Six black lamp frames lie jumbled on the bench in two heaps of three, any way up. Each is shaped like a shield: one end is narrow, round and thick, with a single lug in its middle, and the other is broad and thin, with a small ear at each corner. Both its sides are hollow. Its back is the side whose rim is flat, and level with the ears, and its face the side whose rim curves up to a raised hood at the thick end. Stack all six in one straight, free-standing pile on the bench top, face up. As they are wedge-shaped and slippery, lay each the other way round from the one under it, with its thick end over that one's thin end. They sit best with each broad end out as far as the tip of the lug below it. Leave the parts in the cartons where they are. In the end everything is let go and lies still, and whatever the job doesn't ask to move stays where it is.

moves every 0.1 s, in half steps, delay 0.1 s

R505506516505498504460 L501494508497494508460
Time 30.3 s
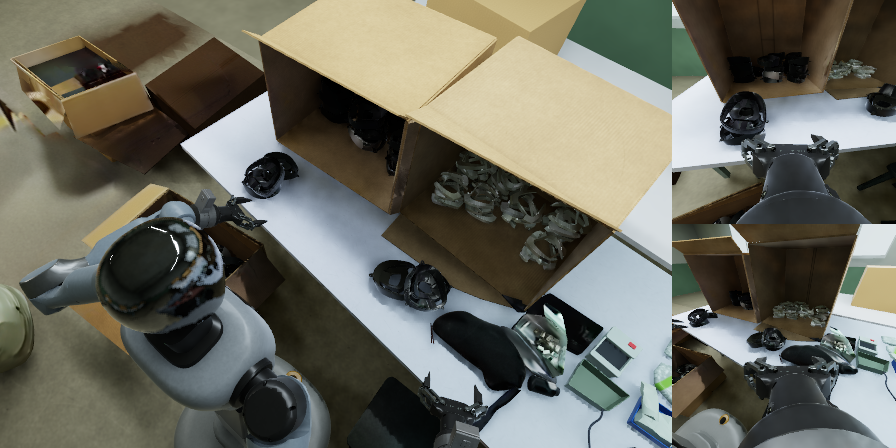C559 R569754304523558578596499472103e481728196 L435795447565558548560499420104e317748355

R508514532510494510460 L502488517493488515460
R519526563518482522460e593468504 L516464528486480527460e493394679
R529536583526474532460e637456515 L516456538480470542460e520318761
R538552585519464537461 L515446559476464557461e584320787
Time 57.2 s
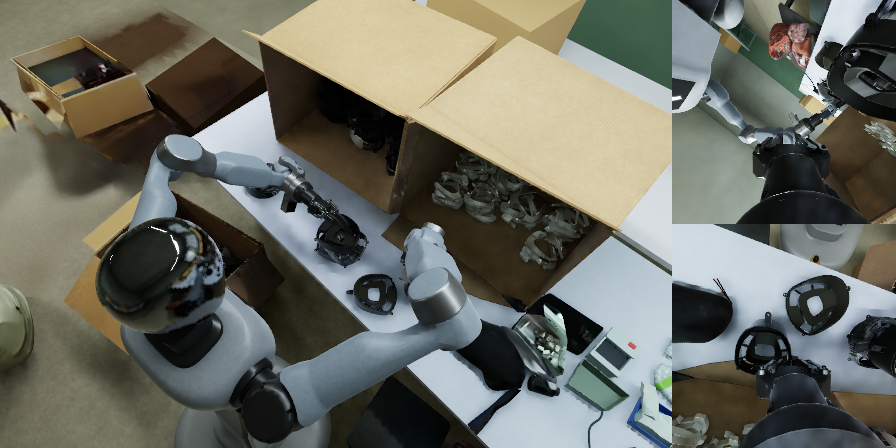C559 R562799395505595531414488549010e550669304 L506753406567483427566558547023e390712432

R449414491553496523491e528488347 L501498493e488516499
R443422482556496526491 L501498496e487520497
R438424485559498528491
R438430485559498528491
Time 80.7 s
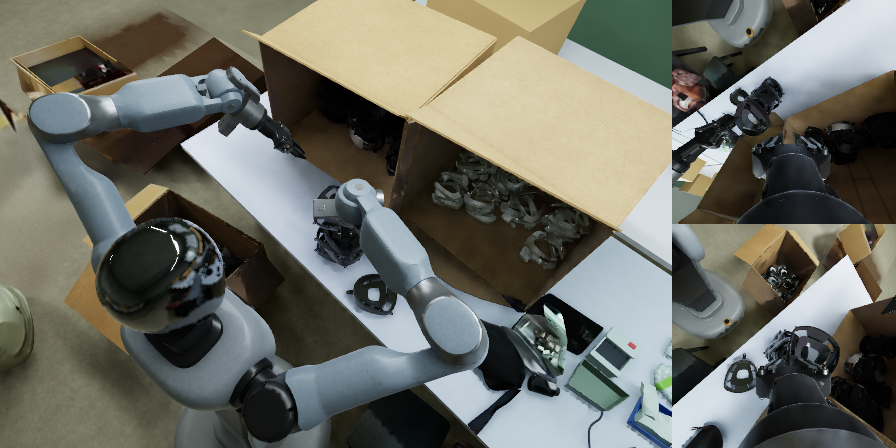C559 R503758407487595527504473596010e553676307 L477733453560580502479513597022e359650403

R495528509458534521491
R504532511467528517491 Le531460476
R508530506483516509491e480492532 Le539452469
R508524506496506502491e485480513 L496498505
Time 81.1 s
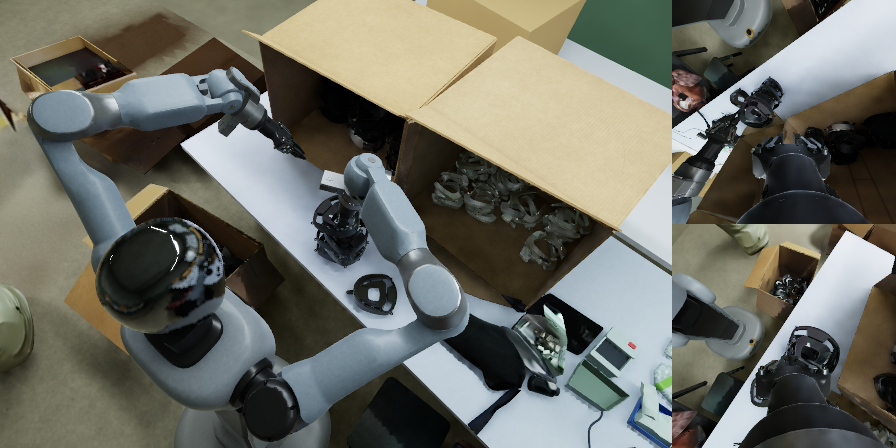C559 R501765408478597507525499597010e548677318 L476733453559580502479513597022e362646401

R504508501
Le515482487
Le515482487
hold
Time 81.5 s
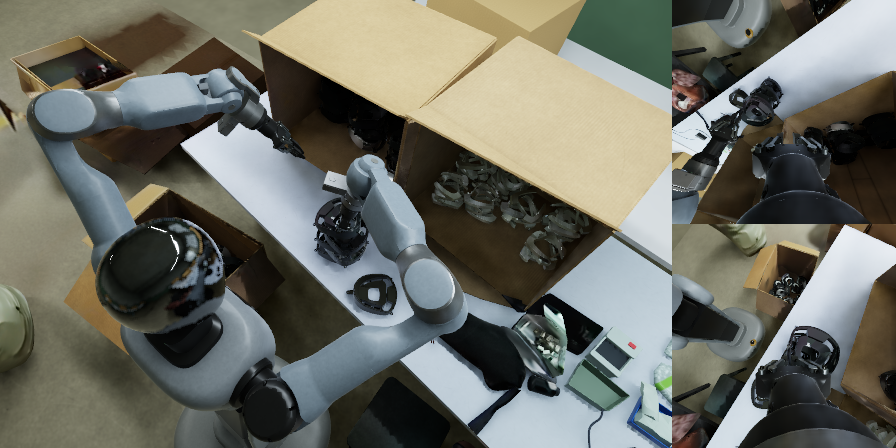C559 R502766408478597507525499597010e547675319 L476733454559580502478513597022e364643399

hold
hold
hold
hold
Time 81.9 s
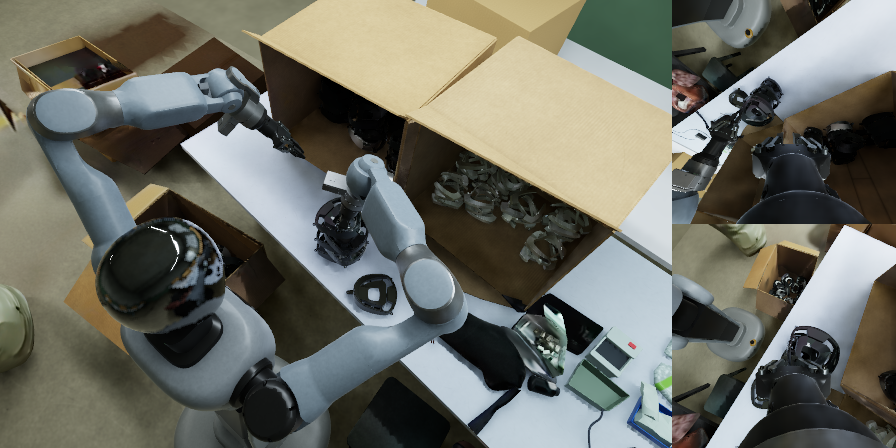C559 R502766408478597507525499597009e547675319 L476733454560580502478513597022e365643399

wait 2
R500504500
R502508501
R500512500
R500508500e488482506
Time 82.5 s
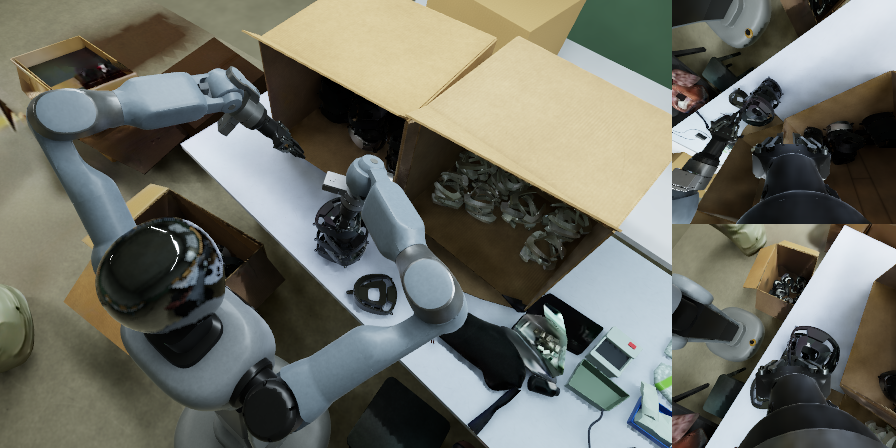C559 R502766408478597507525498597009e547674320 L476733454560580502478513597022e366642399

R500508500e488478506
R506506502
R503510500
R503510500
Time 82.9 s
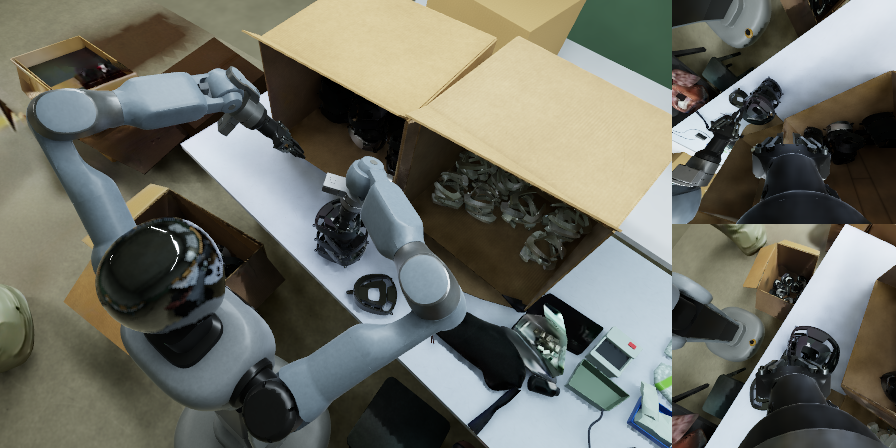C559 R502768408479597507525498597009e546673320 L476733454560580502478513597022e366642399

R501510498e494490505
R501512498e491488505
R503508500
R502508501
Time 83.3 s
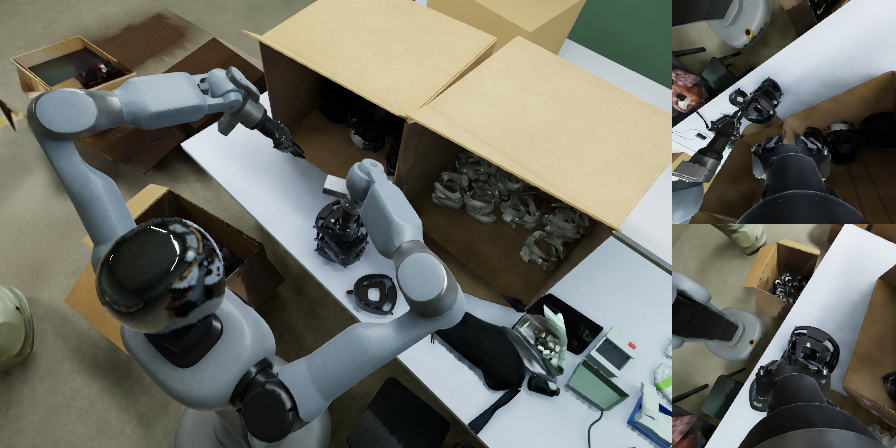C559 R502770408478597507525498597009e545672321 L476733454560580502478513597022e366642399

R500510500
R500510500
R501508498
R500506500e491490505
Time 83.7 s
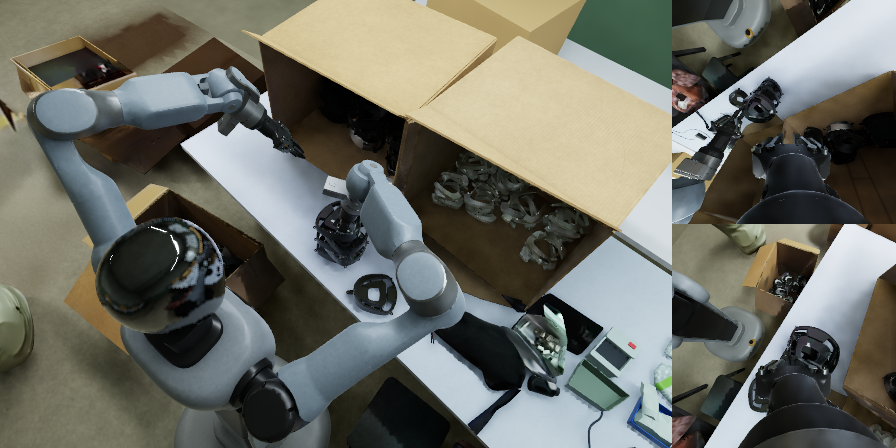C559 R502771408478597507525498597009e545672321 L476733454560580502478513597022e366642399

R500504500e491490505
R500500500
hold
hold
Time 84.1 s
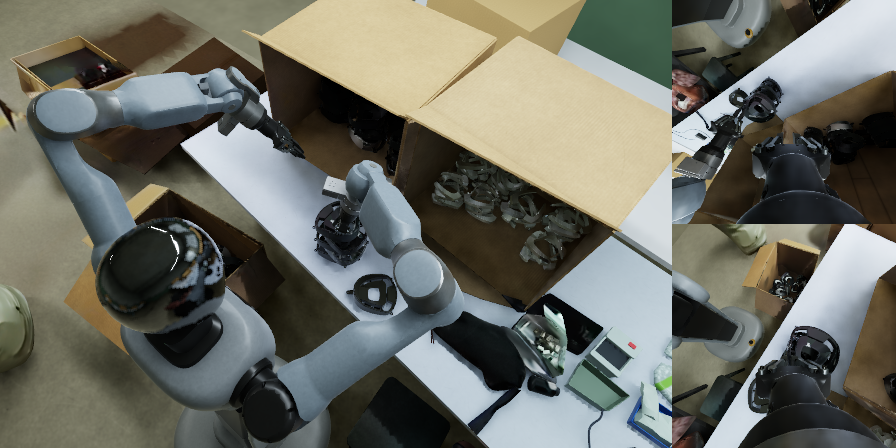C559 R502771408478597507525498597009e544670321 L476733454560580502478513597022e366642399

hold
hold
R501500498500500500514
R501500498500500500514
R500500500500500500512
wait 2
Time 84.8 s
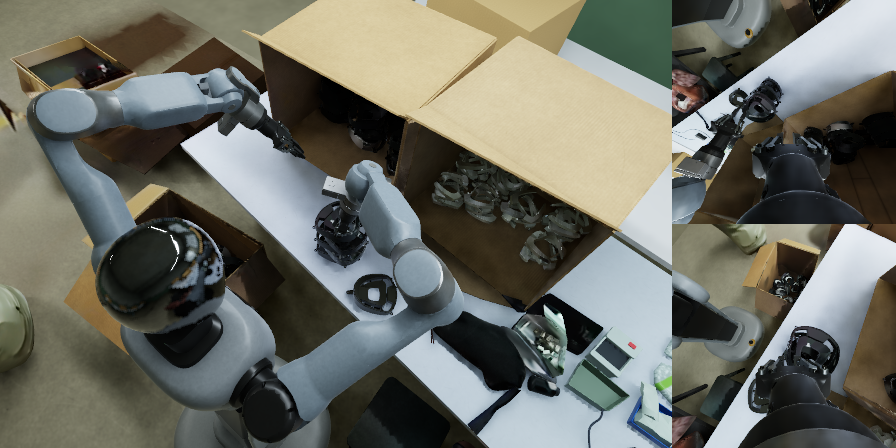C559 R502771408478597507525498597022e544670322 L476733454560580502478513597022e366642399

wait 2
R503494500
R504486498
R508468499
R511454499
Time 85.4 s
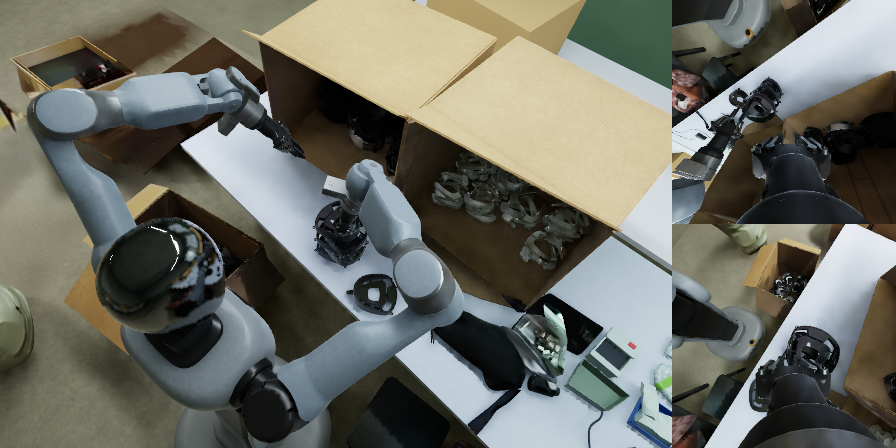C559 R502770408479597507525499597022e544669320 L476733454560580502478513597022e366642399

R524438488
R535428474
R560468443503500502500
R573514415
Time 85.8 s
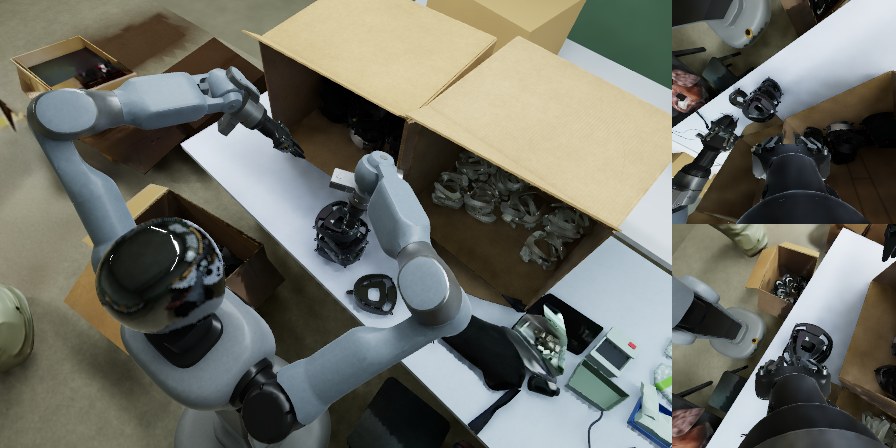C559 R508758403478597507525498597022e545665313 L476733454560580502478513597022e366642399

R580550397502500504500e544516395
R572552401502498507500e536522399
R573556402501500508500
R572560407500502510500
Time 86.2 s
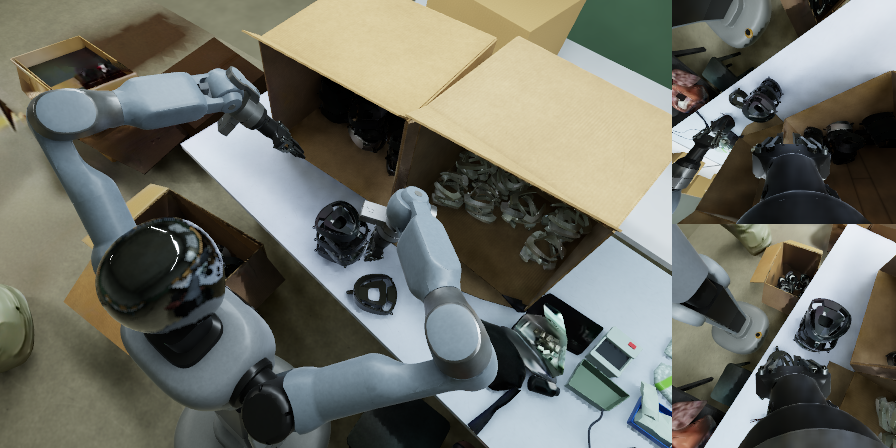C559 R525766384475596509524497597022e553669292 L476733454560580502478513597022e366642399

R567570410500502513500
R565578413500502513500
R548596431500502513500
R535610451502502514500
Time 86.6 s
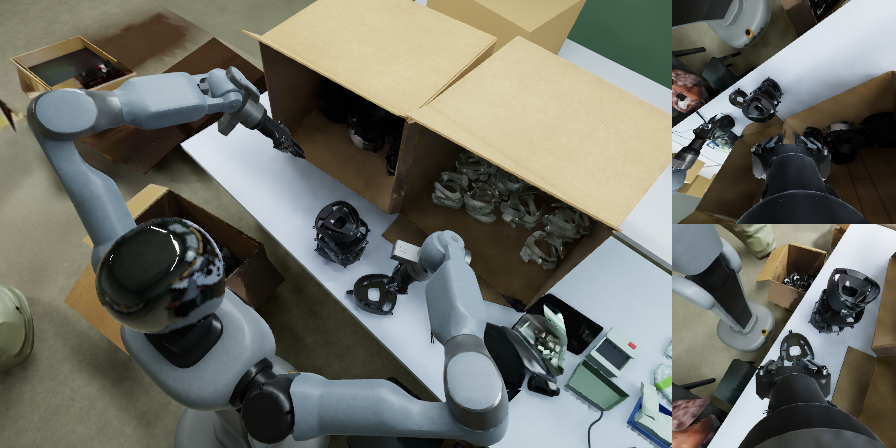C559 R538781367467594510525498597022e558678277 L476733454560580502478513597022e366642399

R508600471501502511500
R491582488499502507500
R483546502
R489528504
